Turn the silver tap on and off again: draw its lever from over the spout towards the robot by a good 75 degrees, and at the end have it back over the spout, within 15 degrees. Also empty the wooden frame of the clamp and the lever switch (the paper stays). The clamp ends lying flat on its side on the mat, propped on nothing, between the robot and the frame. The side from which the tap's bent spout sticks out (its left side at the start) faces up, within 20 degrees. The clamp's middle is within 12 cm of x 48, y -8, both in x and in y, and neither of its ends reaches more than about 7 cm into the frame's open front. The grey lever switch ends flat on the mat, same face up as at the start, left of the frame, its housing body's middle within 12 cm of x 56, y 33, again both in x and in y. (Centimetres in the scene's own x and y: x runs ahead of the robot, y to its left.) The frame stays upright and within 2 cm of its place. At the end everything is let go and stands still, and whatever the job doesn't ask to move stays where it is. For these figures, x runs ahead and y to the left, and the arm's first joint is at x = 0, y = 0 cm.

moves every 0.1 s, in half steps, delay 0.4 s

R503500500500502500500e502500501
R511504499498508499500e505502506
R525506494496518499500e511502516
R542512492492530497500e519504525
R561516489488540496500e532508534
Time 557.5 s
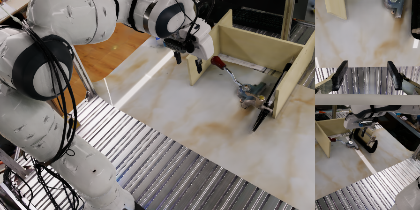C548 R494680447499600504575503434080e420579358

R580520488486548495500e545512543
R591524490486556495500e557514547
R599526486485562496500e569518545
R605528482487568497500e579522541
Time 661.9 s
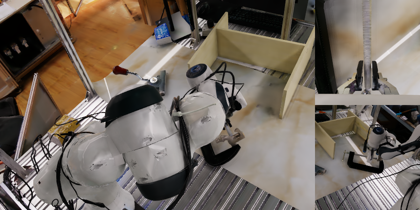C548 R521738419524597503595476522015e476613326

R531508544504492518490
R529512550504494518490
R528514549504496518490
R528512549505496516490
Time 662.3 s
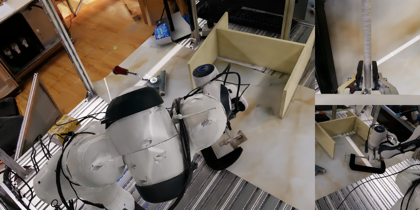C548 R520740416514599500595486529015e476614325

R526514548506496515490
R526516548506498515490
R525514547505498514490
R525514547506498512490
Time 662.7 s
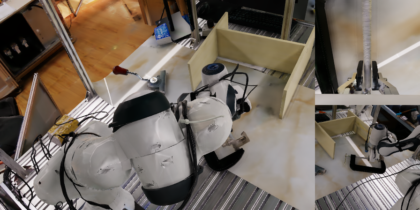C548 R521742416507600497595494530015e479617325

R523512546507498510490
R523508546508498509490
R523506546508498506490
R521506544509498505490
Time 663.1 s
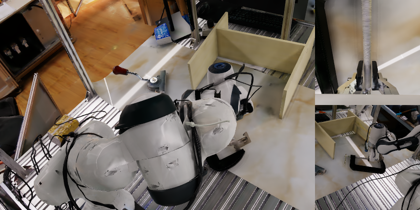C548 R522744416502600496595499530014e480619326

R520504546509498505490
R520504546509498505490
R520504543509498505490
R518502536509500505490
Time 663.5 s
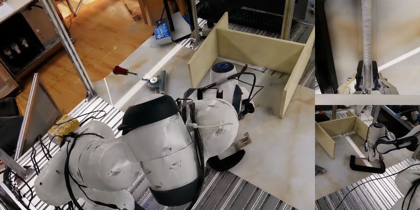C548 R522744416501600495595501530015e482621326

R513500525508502503490
R506500512
hold
R494498498
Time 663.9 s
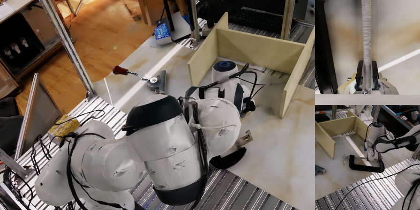C548 R524745420500600497595501532015e483623327

R491498495
R491498495
R491498495
R491498495
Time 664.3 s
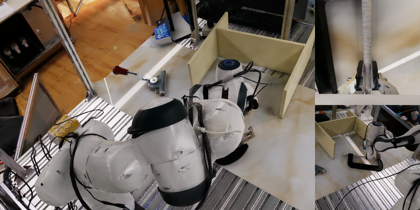C548 R525745422499600499595501531015e484626327

R491498495
R491498495
R491498495
R491498495
R494498495
R496500495
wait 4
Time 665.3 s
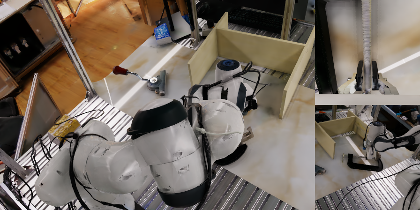C548 R524745422498600500595502531015e484626327

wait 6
R503500500498500499520
R503500500498500499520
R503500500498500499516
R502504497
R501504496
R501504496
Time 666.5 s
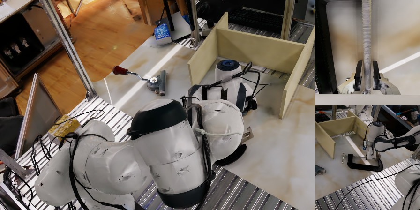C548 R524744422498600500595502531032e484625326

R501504496
R501478496498502499500
R502452497498504499500
R503408500498508499500
R502374497497508498500
R500352493495508496505
R499348489494508495500
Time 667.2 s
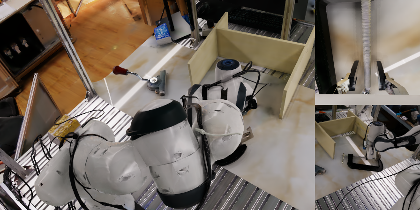C548 R524743423498600501595502530034e483624326

R511352489492514497500
R525358491494520498500
R563378500495534496500
R597392509495548496500
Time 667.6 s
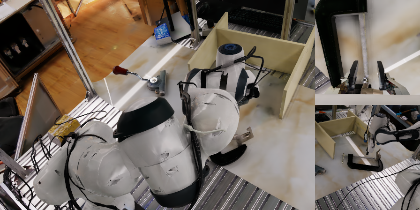C548 R525724425497600502597502525038e478617324

R628416518495560496500
R646432527497566498500
R656444534497570498505
R659450536497572498505
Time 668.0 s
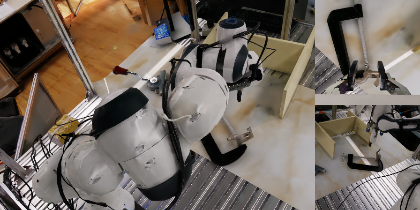C548 R530705424498600501599502511038e474610326

R652456536496568499500
R643464534497566500500
R621502533500554503500
R602544531501546506500
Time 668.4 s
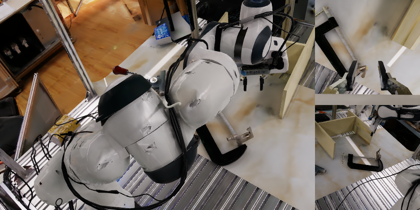C548 R551695427501600500598500479042e477610335

R570582524504530508500
R547604518503520510500
R531606512504512508500
R527600508502508504500
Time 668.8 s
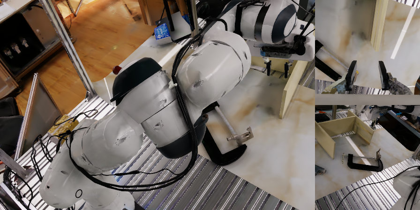C548 R569688431505600498588495453042e482615347

R528584506
R526574505
R524558506497504498500
R524548506497504498500
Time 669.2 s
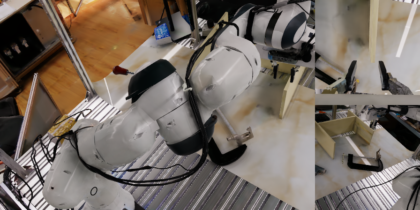C548 R573700433499600500585500447042e486621352

R522540504497504498500
R523536503495504496500
R522534501495504496500
R520534500495504496500
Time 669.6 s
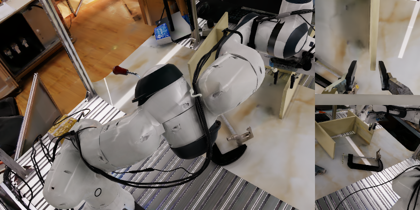C548 R573706434498600501585502447042e488625352

R517534501497504498500
R518534499497504498500
R516532502
R512522501
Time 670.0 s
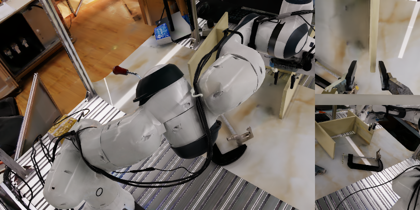C548 R574706434499600500585501447042e488626353

R506510502
hold
R500490497
R497488498
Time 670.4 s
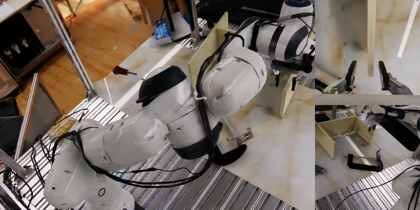C548 R576710434500600499584500446042e489628353

R495490496
R492492497
R494494495
R494494495
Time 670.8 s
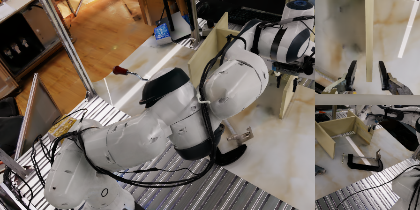C548 R577711435500600500584500445042e490630354

R495496494
R496496495
R496498495
R495500496
